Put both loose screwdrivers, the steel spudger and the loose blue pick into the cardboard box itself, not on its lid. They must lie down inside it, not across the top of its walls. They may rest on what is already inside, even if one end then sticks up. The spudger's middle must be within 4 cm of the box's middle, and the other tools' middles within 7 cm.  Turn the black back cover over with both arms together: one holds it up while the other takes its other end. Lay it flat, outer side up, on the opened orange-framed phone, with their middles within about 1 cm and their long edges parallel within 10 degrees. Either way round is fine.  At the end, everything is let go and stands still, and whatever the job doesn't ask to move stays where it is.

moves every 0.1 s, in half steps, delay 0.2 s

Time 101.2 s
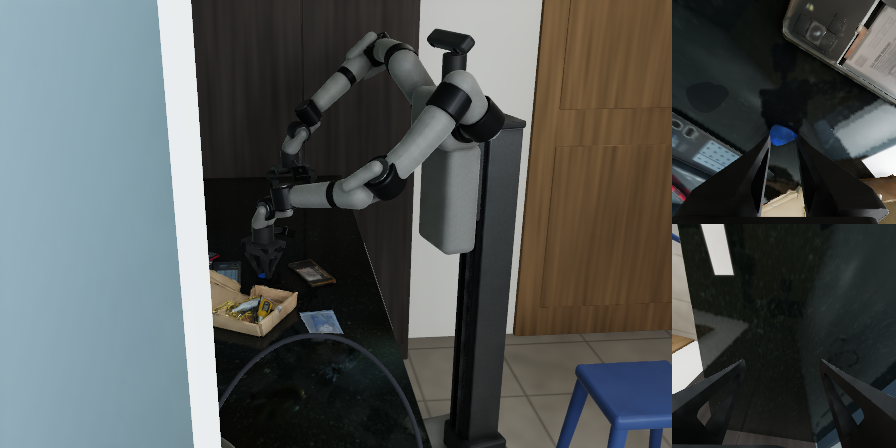C520 R467682793502600501406503465089e531577824 L452709716499600502579501439031e526629669

L495482490
L499492491
L500494494
L499492496
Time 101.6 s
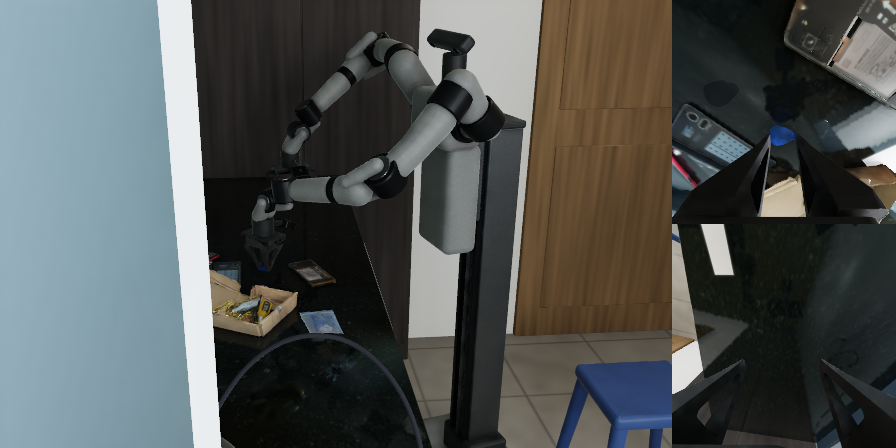C520 R467682793502600501406503465089e531577824 L452706715499600501579501439031e526628668

L499492496
L497492497
L497494497
hold
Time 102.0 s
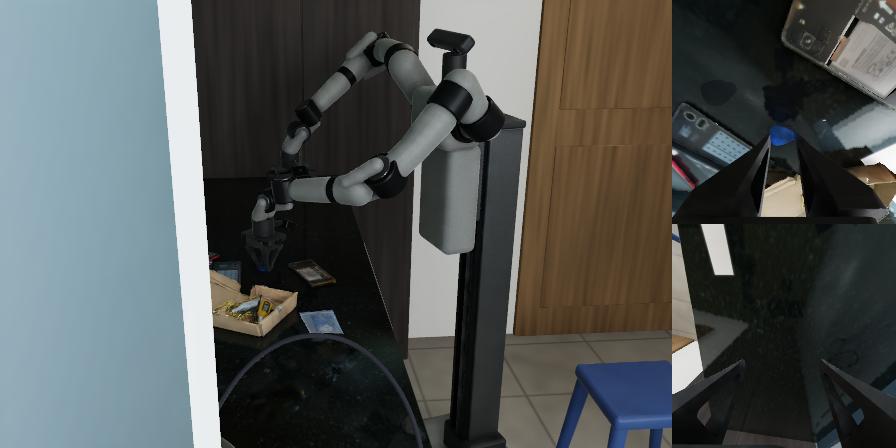C520 R467682793502600501406503465089e531577824 L452705715500600500579501439031e526627668

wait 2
L498488487
L500474472
L494462436
L491456409499500504500
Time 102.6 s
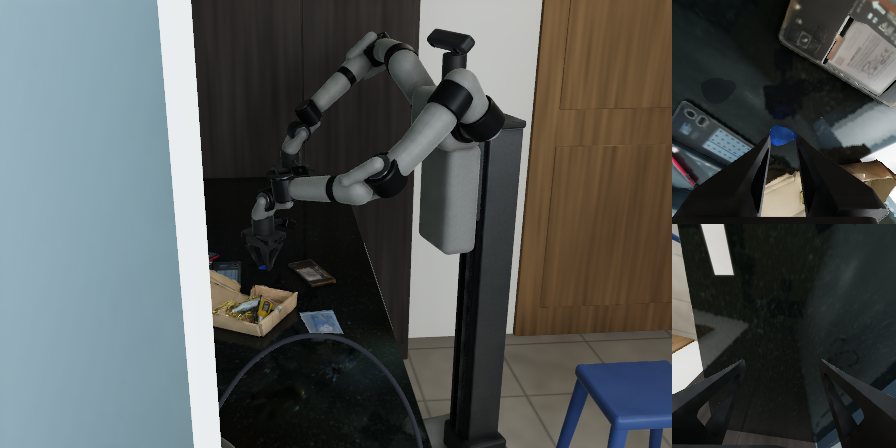C520 R467682793502600501406503465089e531577824 L452703713500600500579500439031e527626665

L488472381493498508500
L491490373492500510500
L492500371493500512500
L489498373493500512500
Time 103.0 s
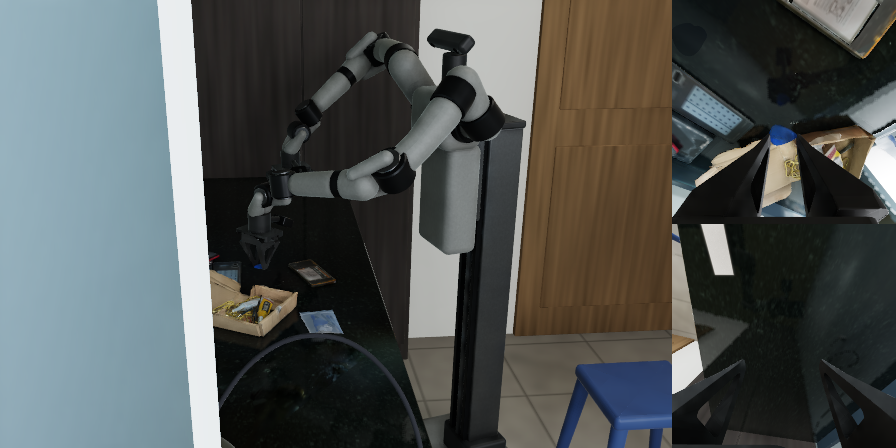C520 R467682793502600501406503465089e531577824 L451697693497600497580501439031e531621655

L488496374493500512500
L487498374493500514500
L491518384492500510500
L495536402495500507500
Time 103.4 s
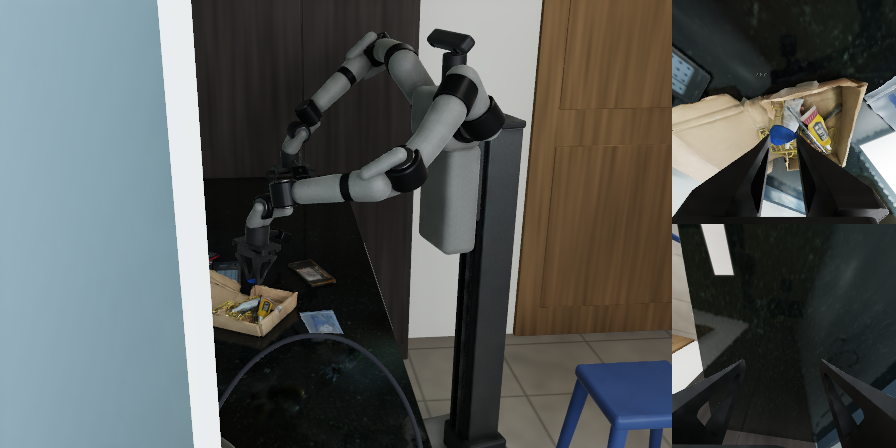C520 R467682793502600501406503465089e531577824 L449696669488599493579505439031e536618648

L498544452
L500546489
L503536514503502499514
L501518515502502501508e501518504
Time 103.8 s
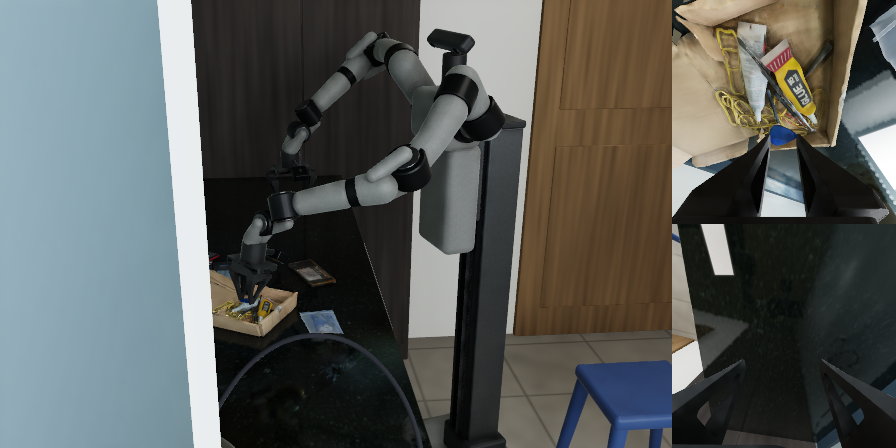C520 R467682793502600501406503465089e531577824 L447702653484598489579506439031e537618647

L500506506
L500504506
L504508501
L504510499
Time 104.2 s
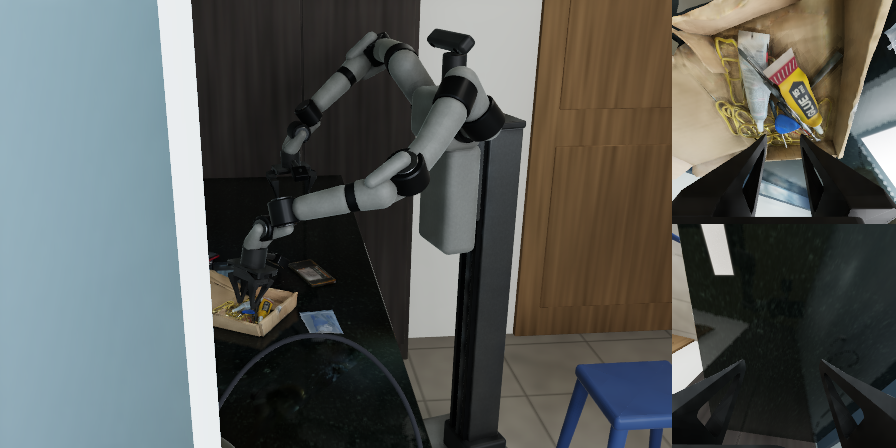C520 R467682793502600501406503465089e531577824 L447703656483598490578507438039e537620648

L504508501
L502504501
hold
hold
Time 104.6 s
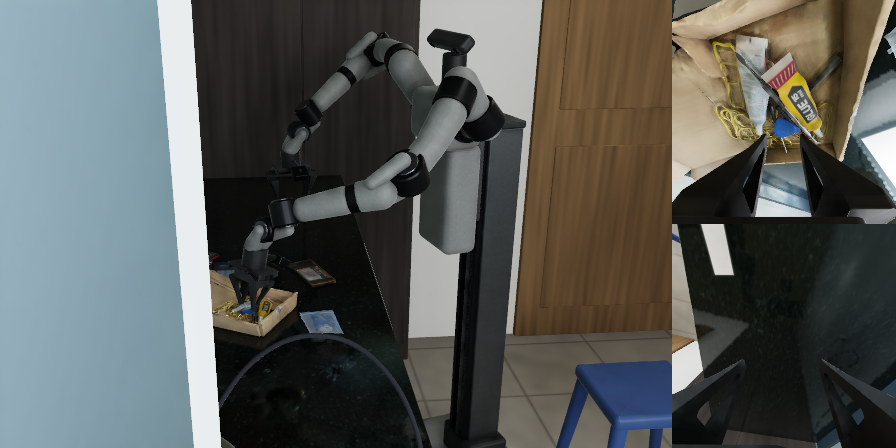C520 R467682793502600501406503465089e530578824 L447704656484598490578507438039e537620647

hold
R489504483 L500480500
R478508466500504500500 L500462500
R457516431500508500500 L505432508517496495540
R447526406498508499500 L506408517531494492540
R439532386496508499500 L510410521542492490537
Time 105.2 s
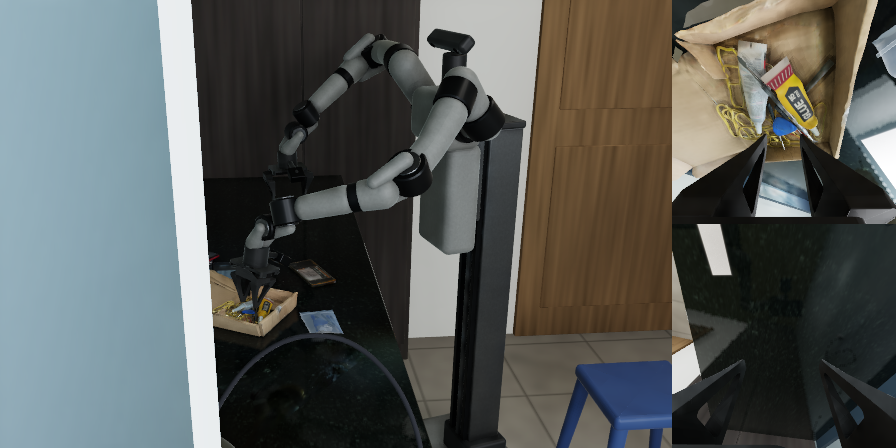C520 R462683788501600502405502469089e525582822 L449700658487599496580508440052e538619645

R440534384496510499500 L514428524549490488518
R438534384498510499500 L523450532554488486508
R439534382498508499500 L525458526555488484500
R438532379498508499500 L528466527556488482500
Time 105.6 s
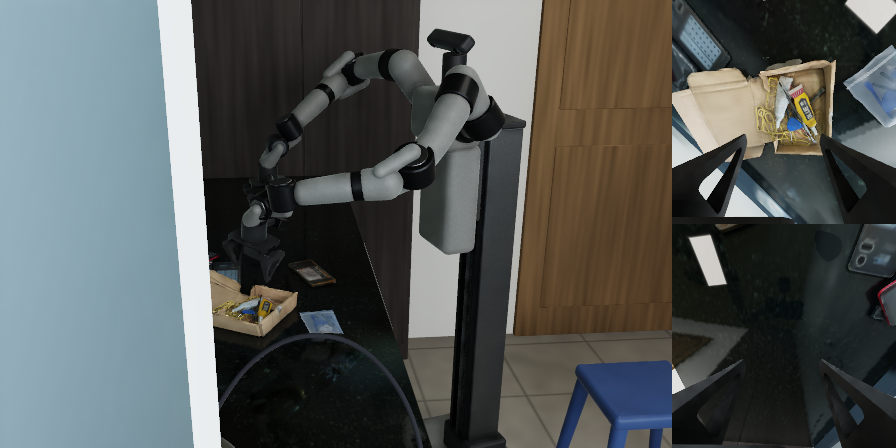C520 R448688768501600501403501477089e510594813 L451682664492595529584522451089e540616642

R440532380498510499500 L530468530557488483500
R440532380498510499500 L527464531557488483500
R440532378498508499500 L526462529556488482500
R452532393498508499500 L526462529556488482500
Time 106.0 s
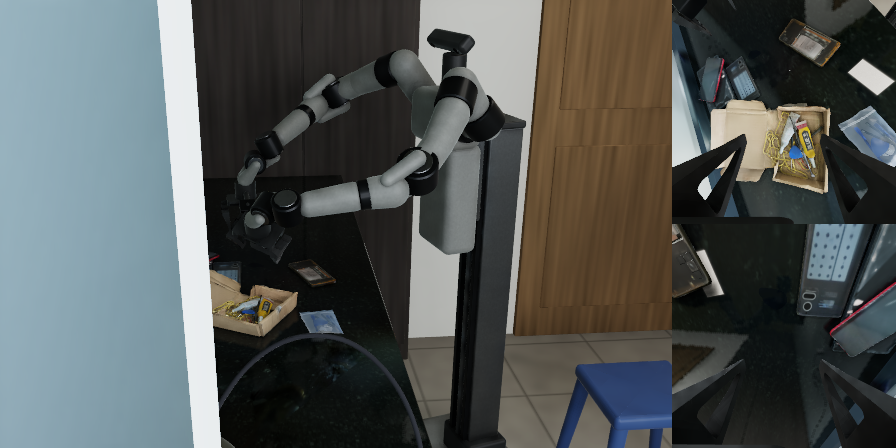C520 R434694747500600501401500485089e498608797 L456674671499576565591528469089e543619641

R462534405496506499500 L525462530557488483500
R484536445 L524462532557488485500
R501536473 L524458534557490485500
R505530491 L525458530557490485500e531522490
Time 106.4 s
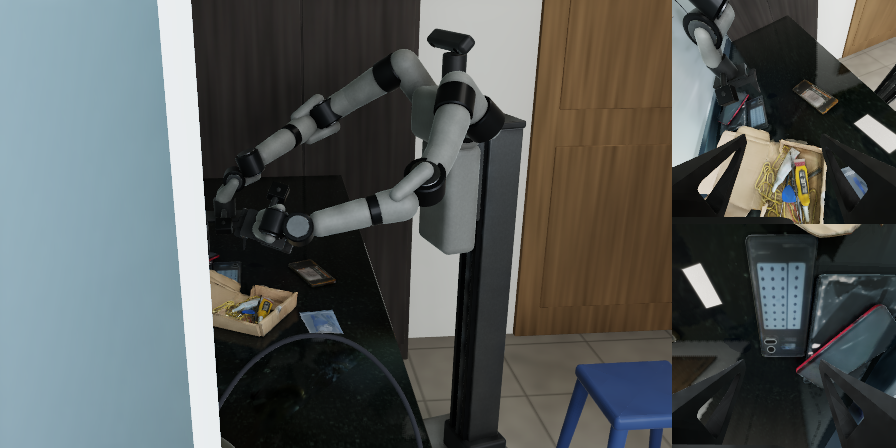C520 R425700731500600500400500491089e492617780 L460665677499543590596526489089e547624639

R499524497 L527460531557490483500e534522489
R498512493 L526462533556490482500
R499504491 L522460534557488483500
R501500492 L521464529553488483500
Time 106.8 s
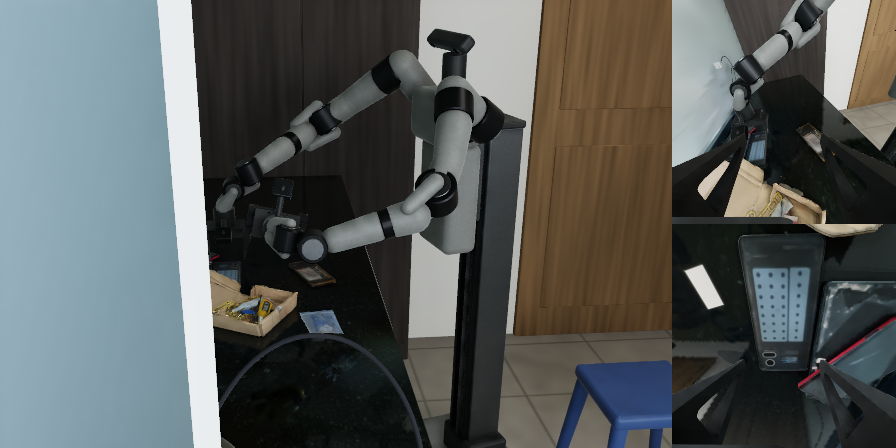C520 R426705731501600500400501491089e492619777 L465655684494503600598517505089e554630638

R500500494 L522468527550490484500
R500500494 L517478519536492488500
R499502496 L510486514524494492500
R501500498 L502492505512498496500
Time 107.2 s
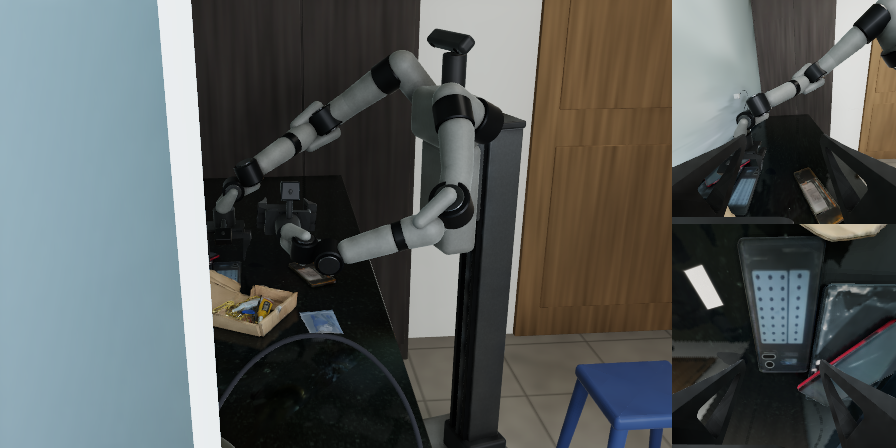C520 R426705730501600500400501490089e492620777 L469648689486471595599504515089e560635637

L501496504
hold
hold
hold
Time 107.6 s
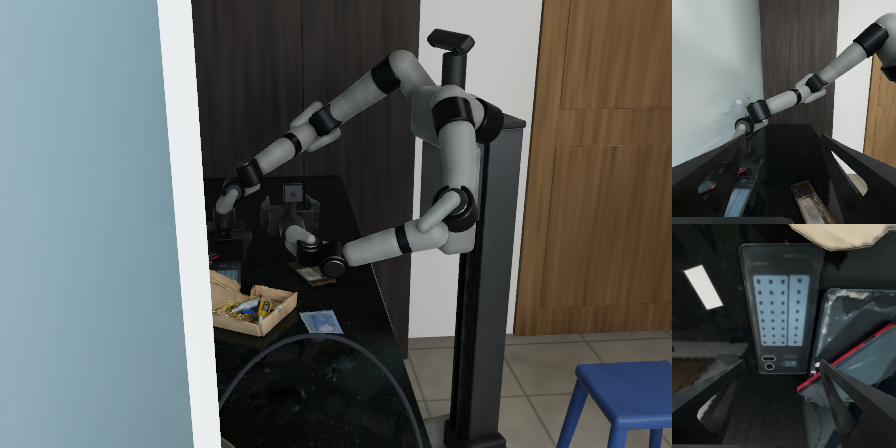C520 R426705730501600500401501490089e492620777 L469647689484467593599502517089e562637637

R504508495500500500460
R505516487500500500460
R508522484500500500472
R507522486500500500493
R503518492
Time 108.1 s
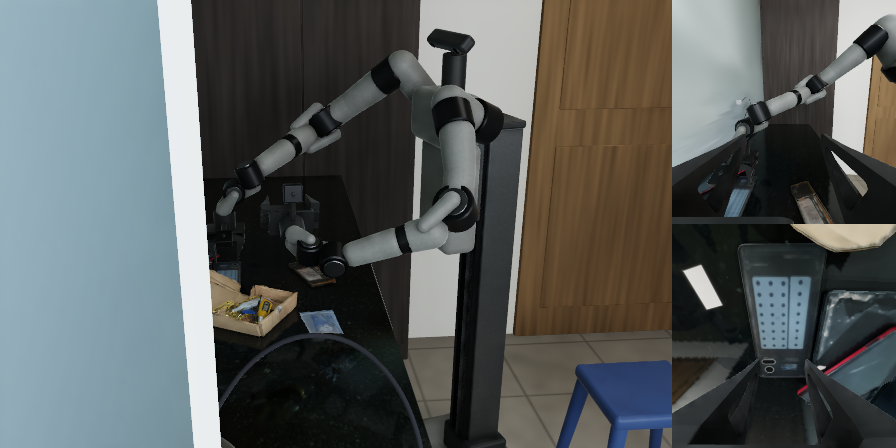C520 R426708728500600500401500489045e492621776 L469647689484466593599501517089e562637637

R498514499
R498510499
R499506496
R502506494
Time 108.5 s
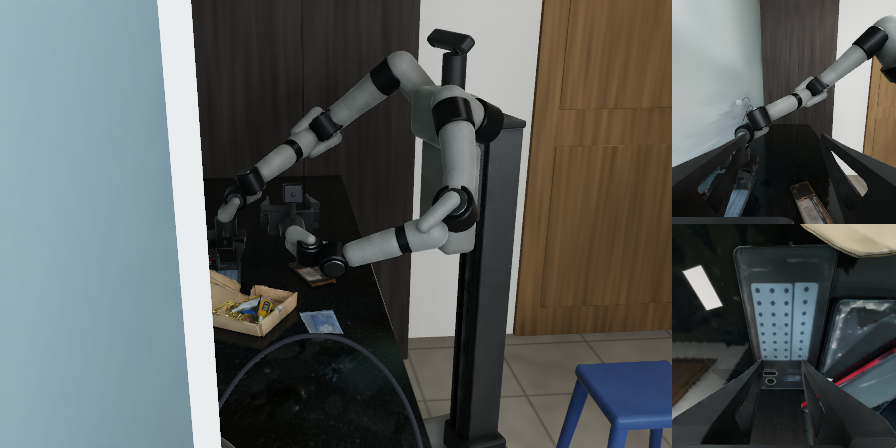C520 R427711728500600500400500490046e492623774 L469647689484466593599501517089e562637637

R503506497
R509506499
R513506498
R515504499
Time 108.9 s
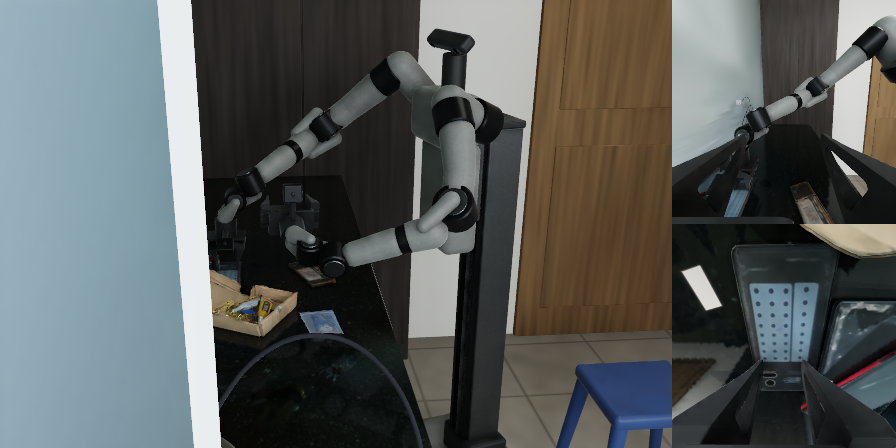C520 R426711728500600500400500490046e492623774 L469647689484466593599501517089e562637637

R517506506
R512506509
R508506507
R506506507
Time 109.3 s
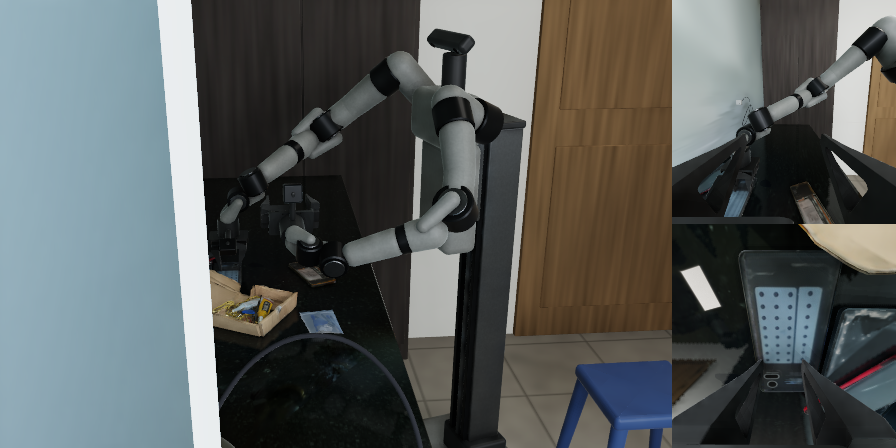C520 R428711727499600499401499489046e493623775 L469647689485466593599501517089e562637637

R506506507
R506506507
R504504506
R502504505
R503504503
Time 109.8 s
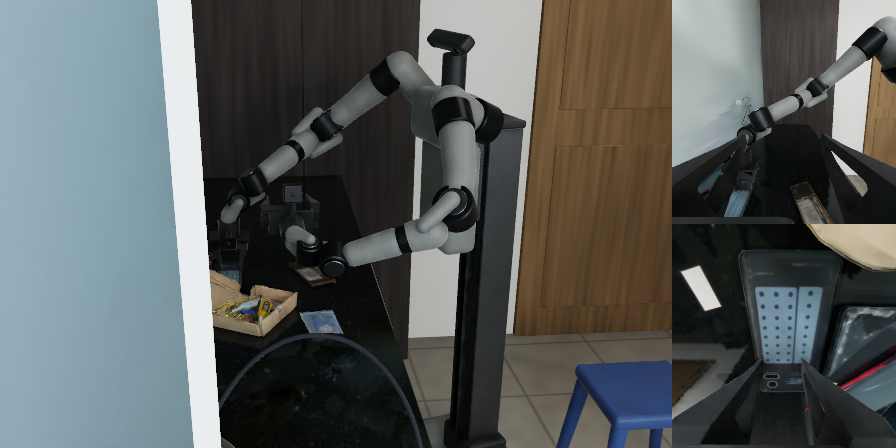C520 R429711727499600499401499490046e493623776 L469647689485466593599501517089e562637637

R504504501
R504502501
R503502503
R501504503
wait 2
R503504499
R504504499
R513504500
R519504501
R516496504
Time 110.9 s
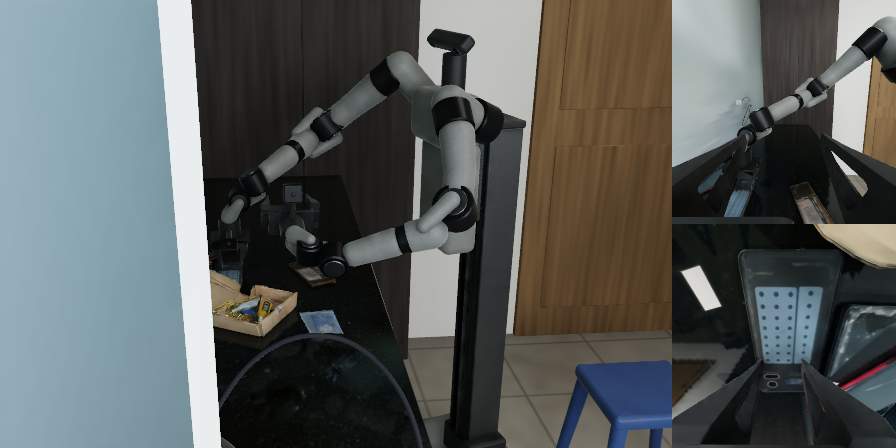C520 R429711727499600499401499490046e493623776 L469647689485466593599501517089e562637637

R510484502
R502468505500500500540
R492452510500500500540
R483442511499500502530
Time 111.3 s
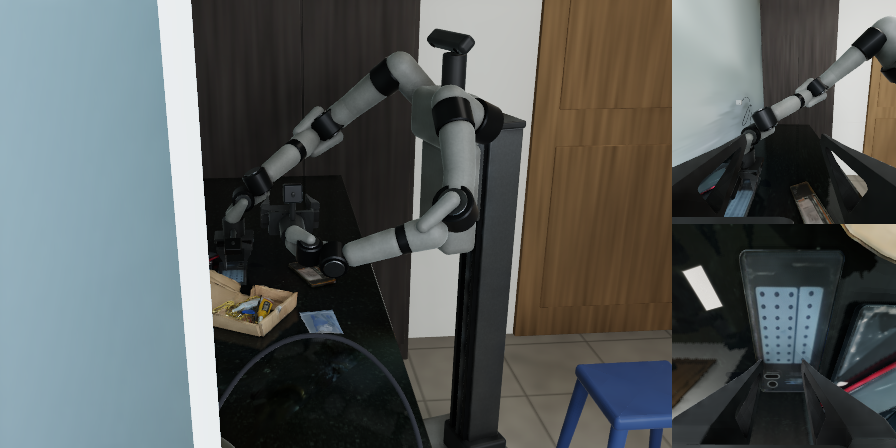C520 R433710728501600500401501490060e493622779 L469647689485466593599501517089e562637637

R478438509499500504511
R484468503
R487494500
R491506495
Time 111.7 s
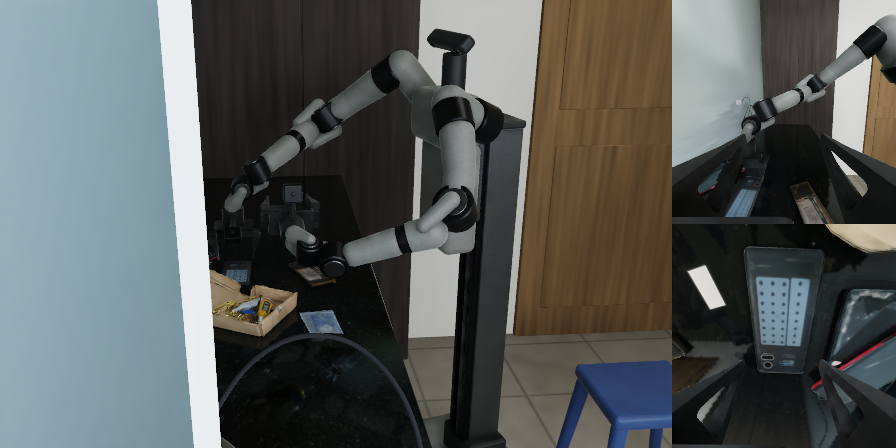C520 R431703731501600500401501490090e493619782 L469647689485466593599501517089e562637637

R492506493
R488496485
R487488484498496506500
R485484488498498506500
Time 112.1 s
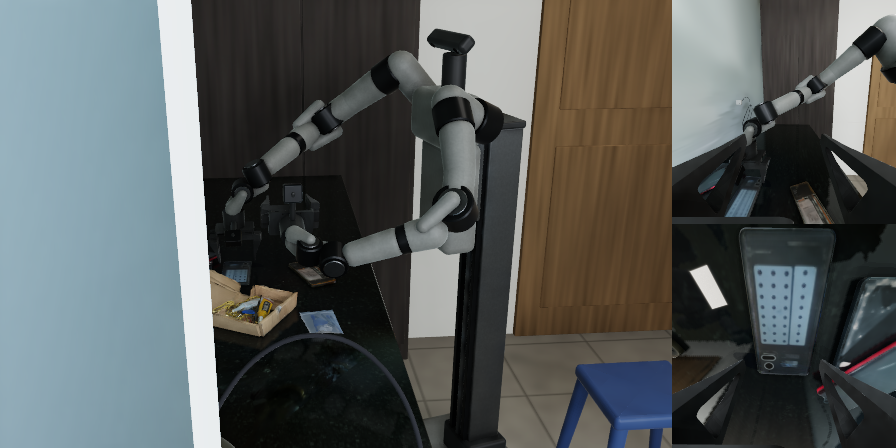C520 R433707732503600501400503491090e493620782 L469647689485466593599501517089e562637637

R487484489
R487484489
R487484489
R488486491
R492488493
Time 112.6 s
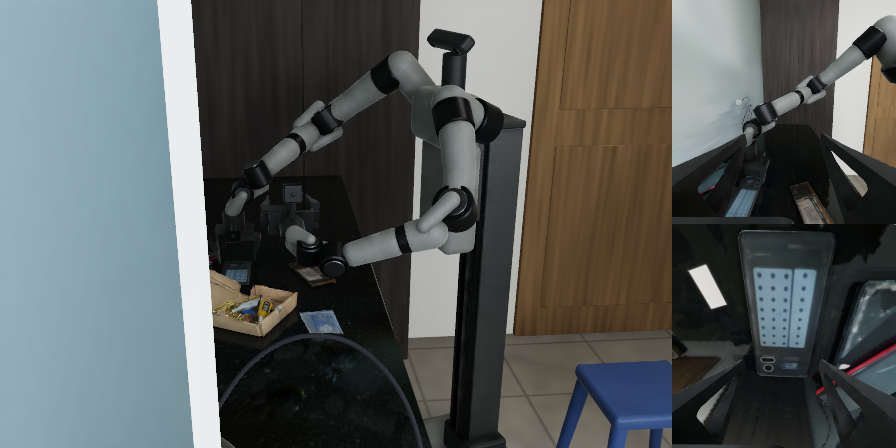C520 R432707732502600501400502491090e493620781 L469647689485466593599501517089e562637637

R495494496
hold
hold
hold
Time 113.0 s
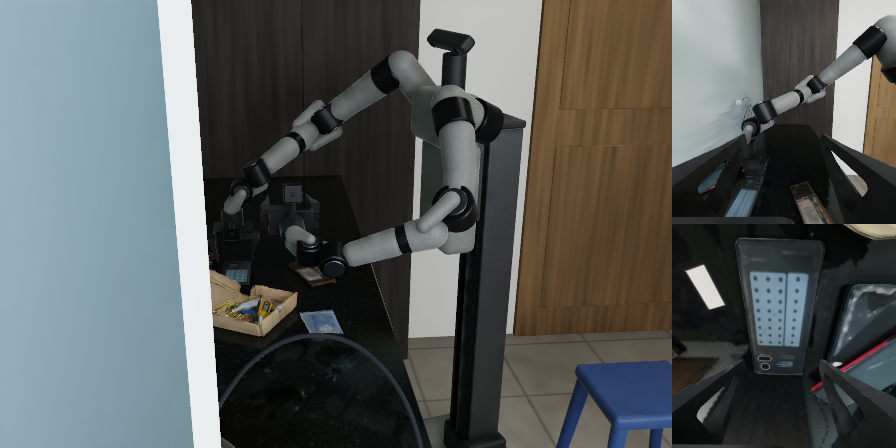C520 R431706731501600500400501490090e493620781 L469647689485466593599501517089e562637637

hold
R501512503500502500500
R504524506499506502500
R508530507500506500500
R512530509
R504518506
R501512504
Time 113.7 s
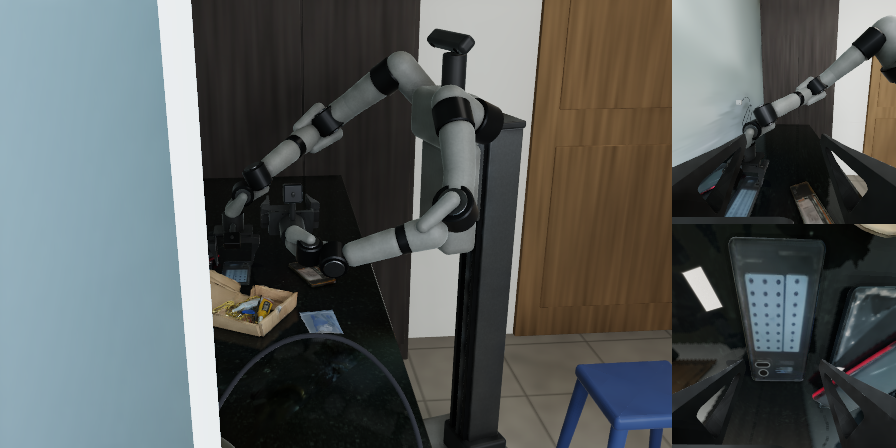C520 R431709731500600499400500492090e493622781 L469647689485466593599501517089e562637637

R501510504
R502512505
R503512503
R503510503
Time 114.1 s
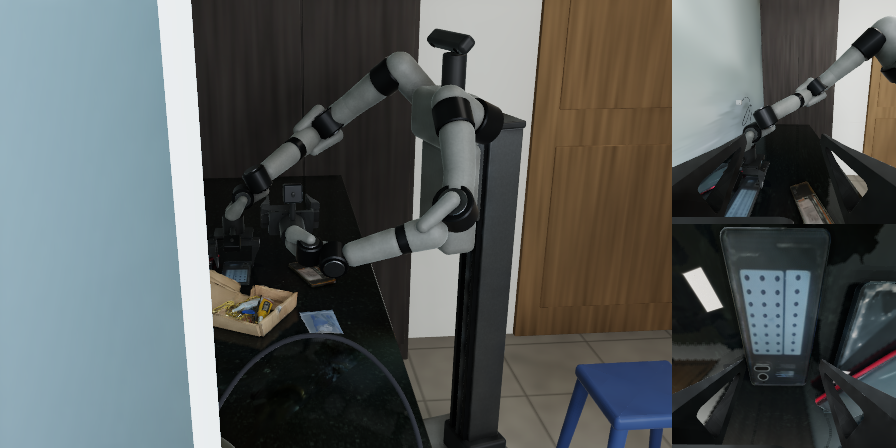C520 R431711731500600499400500493090e493623780 L469647689485466593599501517089e562637637

R503508503
R503506503
R503506503502502501495
R503506503502502501495
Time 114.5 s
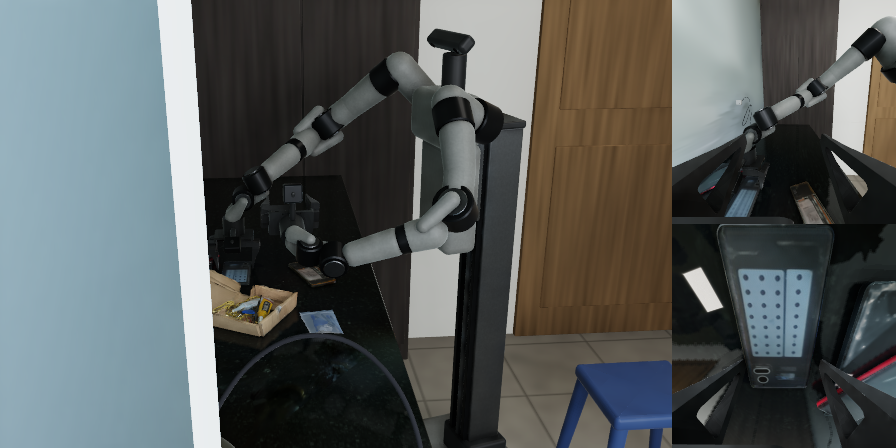C520 R431711731500600499400500493090e493623780 L469647689485466593599501517089e562637637

R501506503500500500495
R501504503500500500495
R501504503502502501495
R501506503502502501495
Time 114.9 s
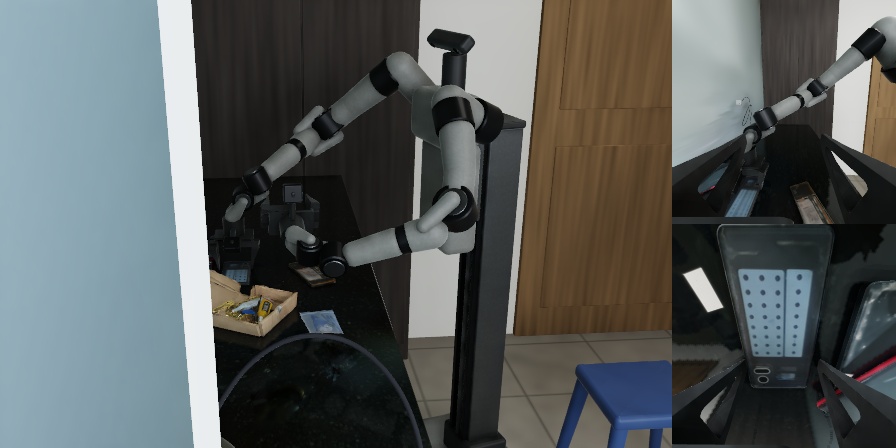C520 R431711731500600499400500493083e493623780 L469647689485466593599501517089e562637637

R501504503500500500495
R501502503500500500495
R503504503500500500495
R503504503500500500495
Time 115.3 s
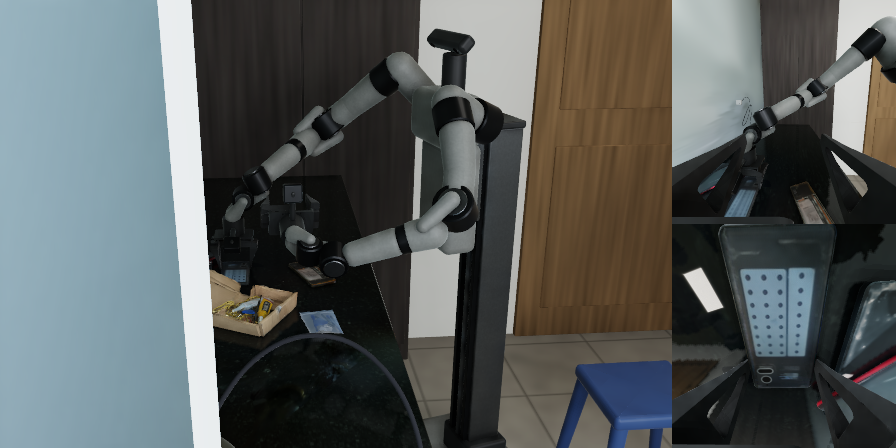C520 R431711731500600500400500493077e493623780 L469647689485466593599501517089e562637637

R503504503500500500495
R503504503500500500507
R503504503
R503504503
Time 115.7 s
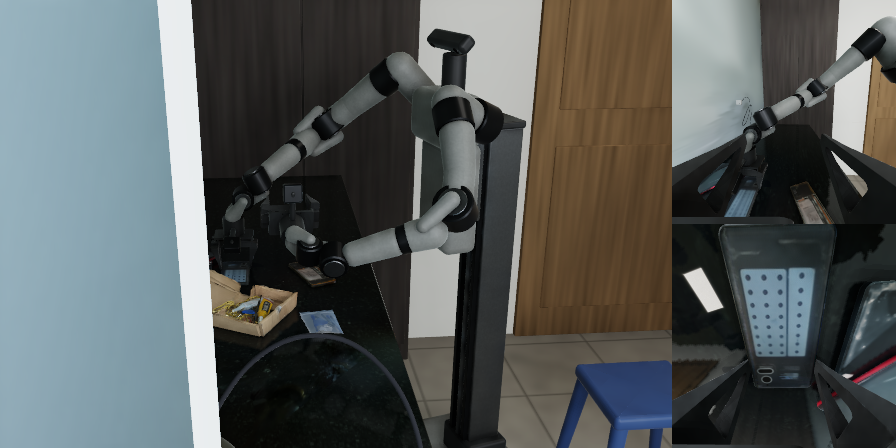C520 R431711731500600500400500493076e493623780 L469647689485466593599501517089e562637637

R503504503
R503504503
R503504503
R503504503
R503504503
R503504503
R503504503
R503504503
R503504503
R503504503
R513492505
R524478504
R533456503496502499500
R531438503492502499500
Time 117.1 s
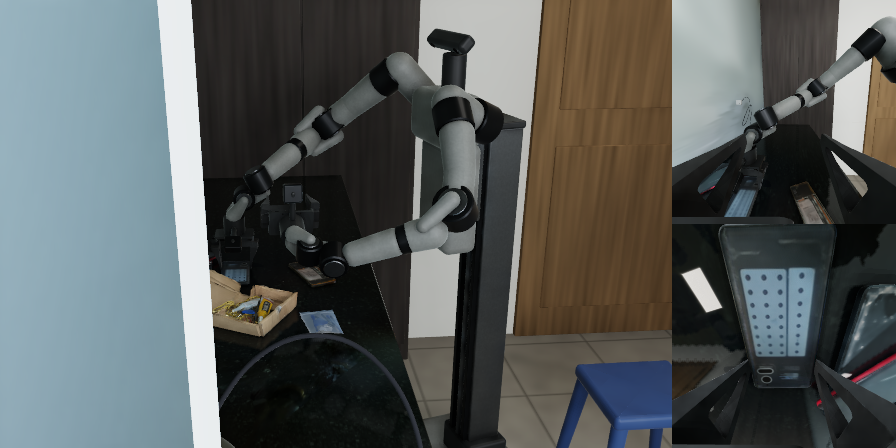C520 R434710730500600499400500492076e494622783 L469647689485466593599501517089e562637637

R525440496482502498500
R524454492474500497500
R529466489472500496500
R534470489470498493500
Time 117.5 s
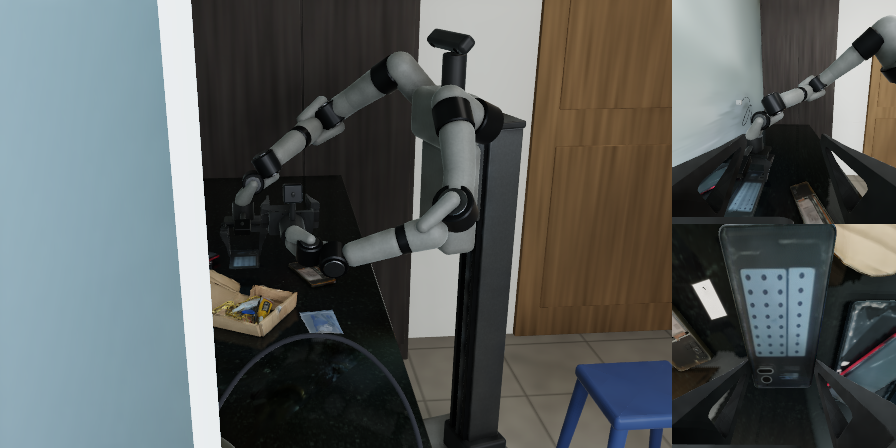C520 R439698727500599485400499492076e496618792 L469647689485466593599501517089e562637637

R533470485470498493500
R531468486470498493500
R533470485470498493500
R531470484470498493500
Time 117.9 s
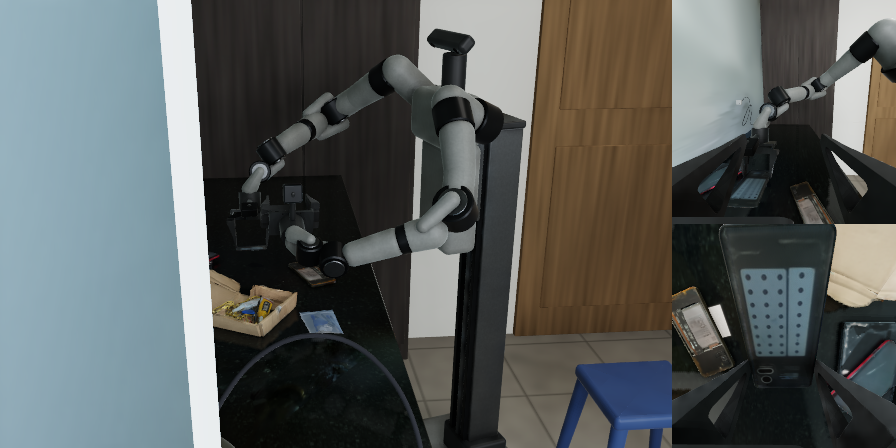C520 R445691722504593464401501490076e500618801 L469647689485466593599501517089e562637637

R532468482470498493500
R532468482470498495500
R534468483470498495500
R534470483472498494500
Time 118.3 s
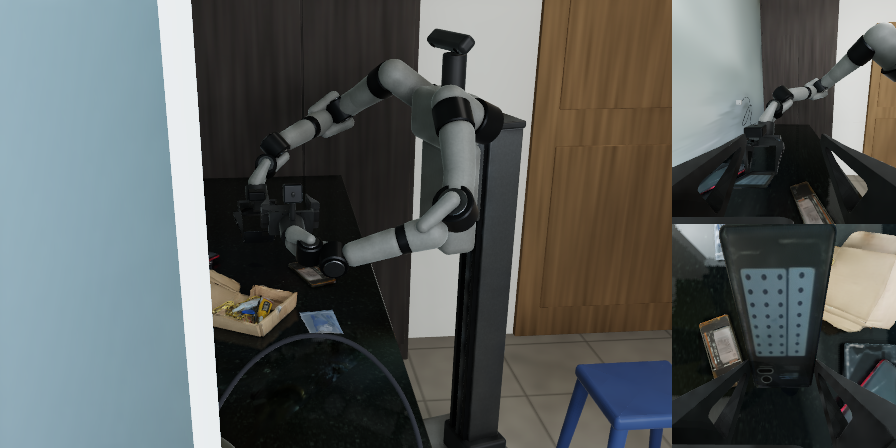C520 R450684717508582443401501488076e504618808 L469647689485466593599501517089e562637637

R534468483472498494500
R533466480470498493500
R532466482470496493500
R533468480470496493500
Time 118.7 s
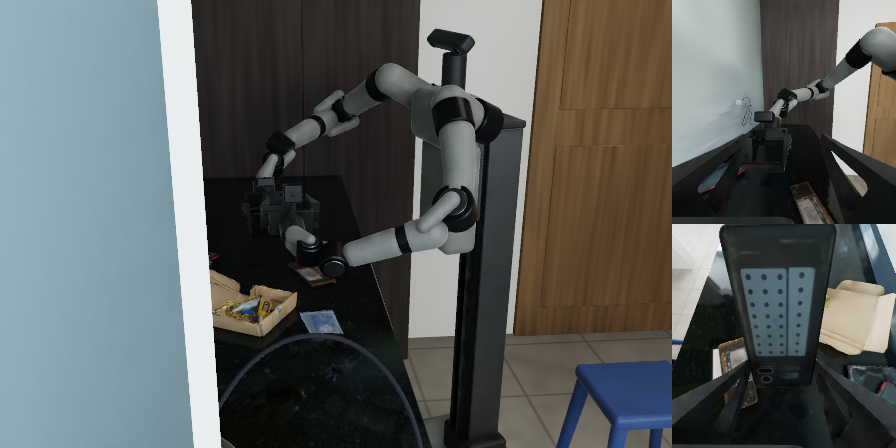C520 R456677712511567427401501486076e507619813 L469647689485466593599501517089e562637637

R534466478470498495500
R534466478470498495500
R532468482472496494500
R530470483472498494500
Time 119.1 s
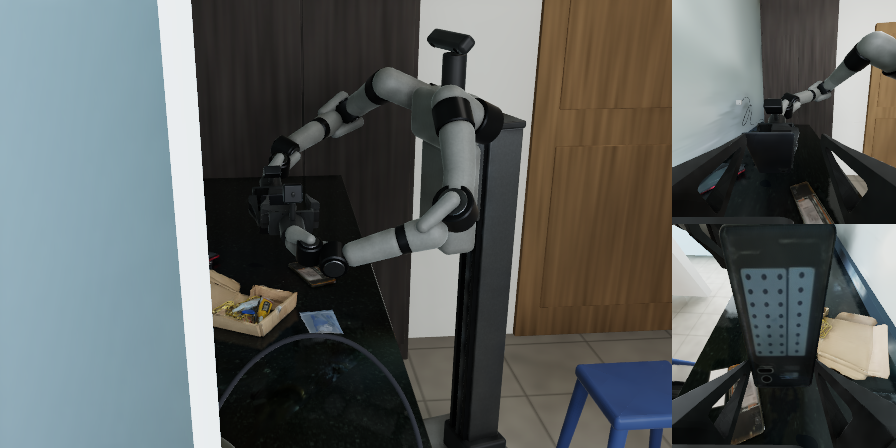C520 R462670707514549414401500484076e510621815 L469647689485466593599501517089e562637637

R522476487481498495500
R518484492487498495500
R510490495494498498500
R507494498
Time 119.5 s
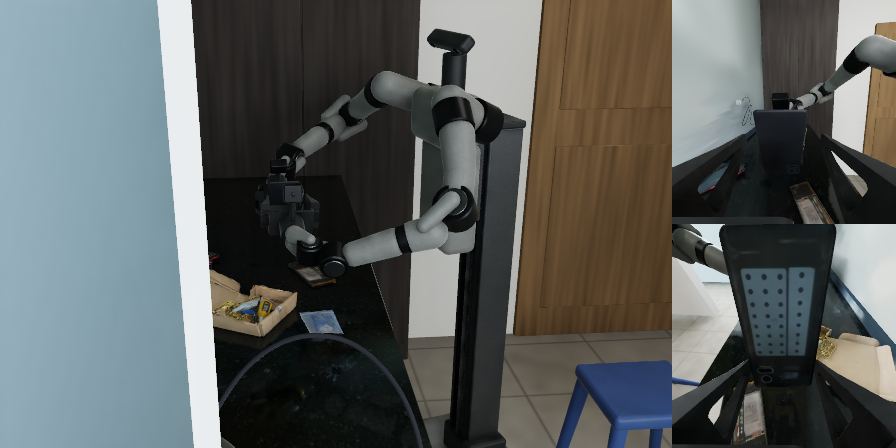C520 R466666704516536408401500483076e512623817 L469647689485466593599501517089e562637637

R504498499
R506498500
R504498499
R504498499
R504498501
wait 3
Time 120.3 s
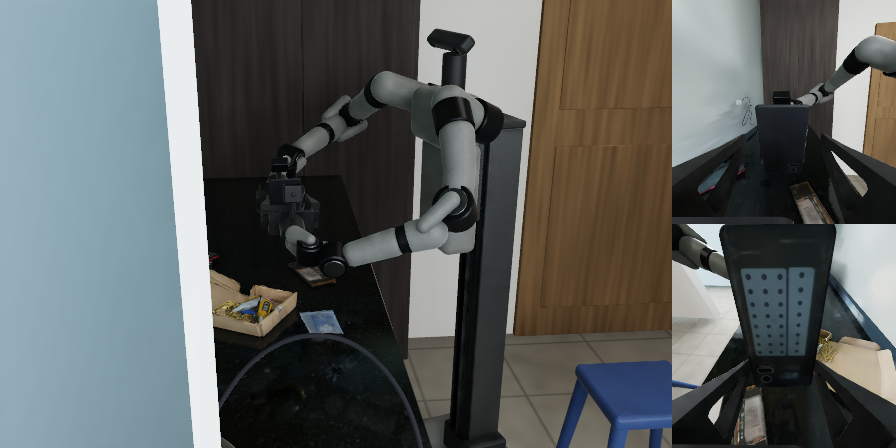C520 R467665704516535408402500483076e512623817 L469647689485466593599501517089e562637637

hold
L497498514
L493496530
L491492542
L492488546
L493488538
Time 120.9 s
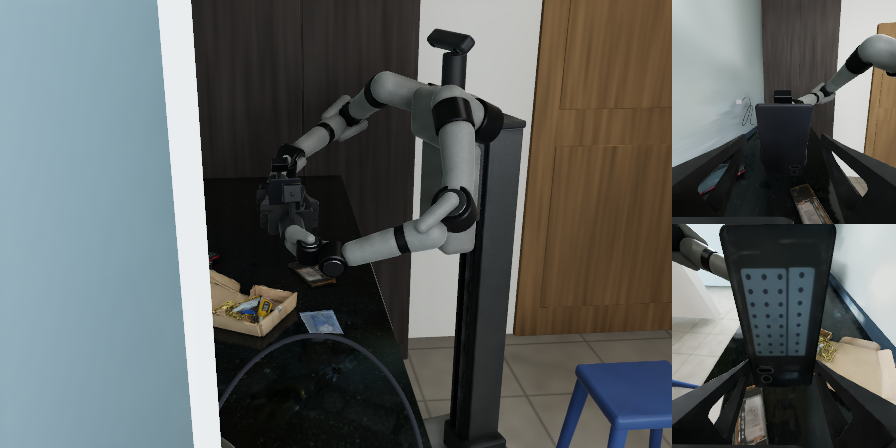C520 R467665704517535408402501483076e512623817 L468647694484466592599500517089e561637638

L495486532
L496490518500500500495
L499496508500500500495
L499498502498500499492
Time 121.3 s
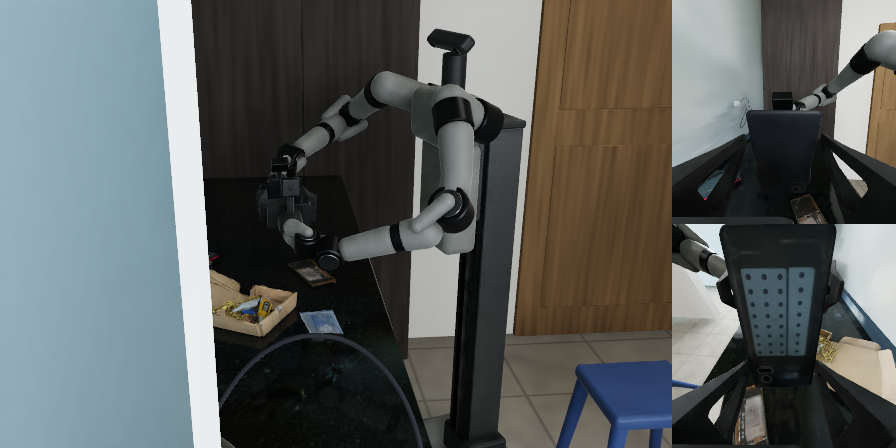C520 R467665704517535408402501482076e512623817 L467645699484465592599500517088e560638639

L499498502498500499492
L501498503499500502492
L501498503499500502492
L500500500498500499492
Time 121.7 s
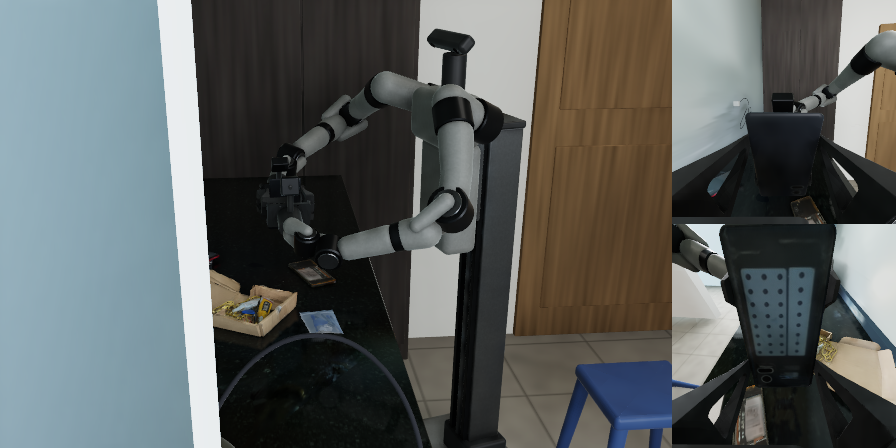C520 R467665704517535408402501483076e512622817 L467645700484465592599500517076e560638639

L500500500498500499495
L499498502499500502495
L500498500500500500506
hold
